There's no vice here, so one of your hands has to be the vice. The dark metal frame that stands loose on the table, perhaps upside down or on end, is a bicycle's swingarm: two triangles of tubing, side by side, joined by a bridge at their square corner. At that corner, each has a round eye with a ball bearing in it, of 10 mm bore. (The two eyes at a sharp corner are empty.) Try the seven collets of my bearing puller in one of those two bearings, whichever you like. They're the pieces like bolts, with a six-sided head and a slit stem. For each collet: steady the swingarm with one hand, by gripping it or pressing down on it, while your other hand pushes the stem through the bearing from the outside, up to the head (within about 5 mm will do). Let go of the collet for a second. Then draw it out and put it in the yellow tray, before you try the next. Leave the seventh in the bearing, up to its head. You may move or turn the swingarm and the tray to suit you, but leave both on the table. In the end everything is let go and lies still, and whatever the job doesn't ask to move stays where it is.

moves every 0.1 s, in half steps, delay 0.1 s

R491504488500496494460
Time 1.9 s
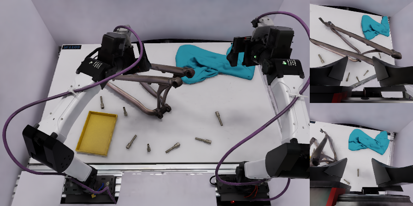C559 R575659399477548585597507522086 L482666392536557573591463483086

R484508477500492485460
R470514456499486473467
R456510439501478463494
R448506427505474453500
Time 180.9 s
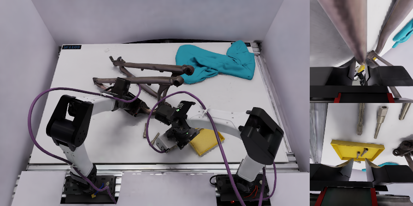C559 R530721346511599512433498575042 L484733379543583534552446566028

R420486508501458498500
R421492506501458498500
R417492505502456500500
R421490506502460501500
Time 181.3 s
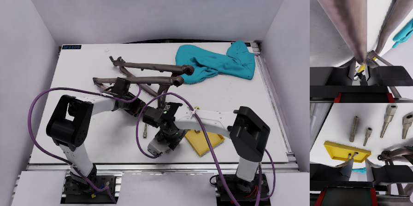C559 R518721346510599513420500560042 L484733379543583534552446566028

R412496502502458501500
R409498500502454501500
R418496502502460501500
R415502499502458501500
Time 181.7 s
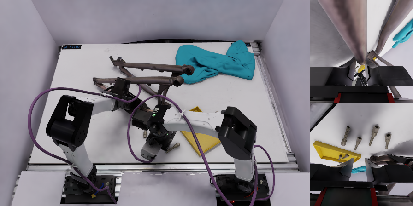C559 R506722346508599514410501544042 L484733379543583534552446566028

R417504498502458501500
R419504500503462503500
R425506498503464503500
R434504500505468503500
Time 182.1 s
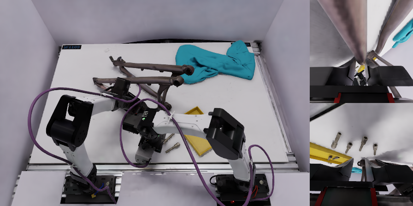C559 R497725345507599514404503528042 L484733379543583534552446566028

R437500504505470505500
R439498503506474507500
R448496505504478507500
R452494506504482507500
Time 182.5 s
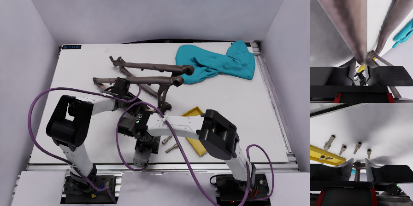C559 R491727345507599514402504518042 L484733379543583534552446566028

R456496505504484509500
R458498505504486509500
R459500502504486507500
R459504502504486507500
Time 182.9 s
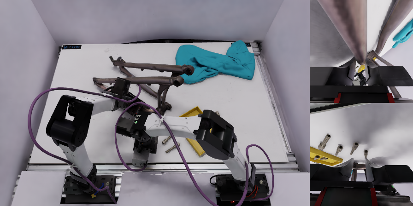C559 R489729345506599515401504513042 L484733379543583534552446566028

R461500502504488507500
R466494503504490509500
R468486502504492509500
R470484504504492509500
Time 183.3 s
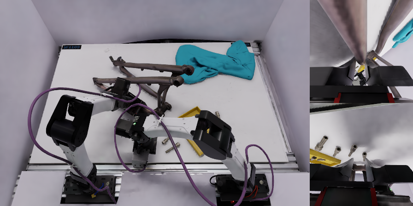C559 R488731345506599515401505510042 L484733379543583534552446566028

R470486504504494509500
R472486503504494509500
R474486503504494507500
R482490503503496505500
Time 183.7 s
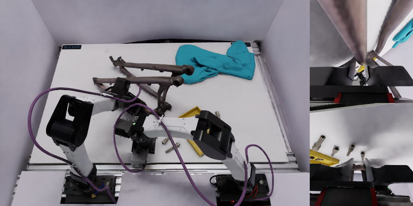C559 R486730345504599515400502509042 L484733379543583534552446566028

R490494502
hold
hold
hold
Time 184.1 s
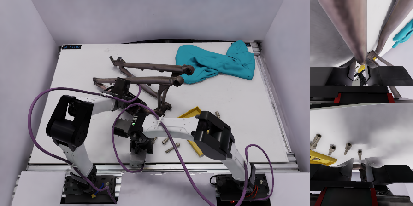C559 R484729345501599516400500507042 L484733379543583534552446566028

R502514501
R501524504
R501532504
R507530502
R511530501
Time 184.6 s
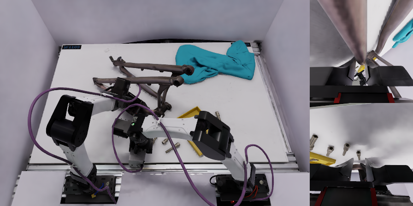C559 R482730346500598517400499507042 L484733379543583534552446566028

R515530500499500494500
R516534500499500494500
R519536501498500492500
R519536501499500494500
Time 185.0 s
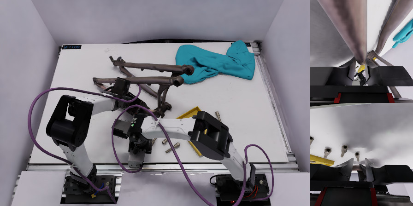C559 R482732346500598518400499507042 L484733379543583534552446566028

R517532502499500494500
R517526502
R517522502
R518520499499502494500
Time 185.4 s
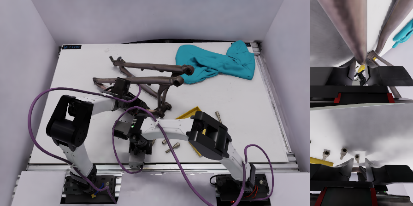C559 R482734346500598518400499506042 L484733379543583534552446566028

R518518499499502494500
R520518499497502495500
R520518499497502495500
R518514499497502495500
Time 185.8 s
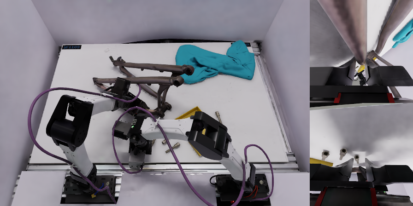C559 R482735346500598518400499506042 L484733379543583534552446566028

R512508499
R504504499
R504502499
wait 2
R502500500500500500460
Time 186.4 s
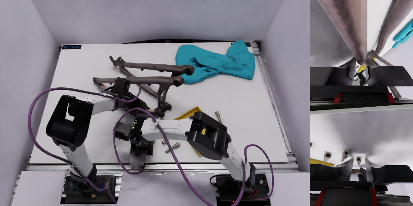C559 R483736346502598517400501506042 L484733379543583534552446566028

R502500500500500498460
R502500500500500498472
R502500500500500500484
R502500500500500500484
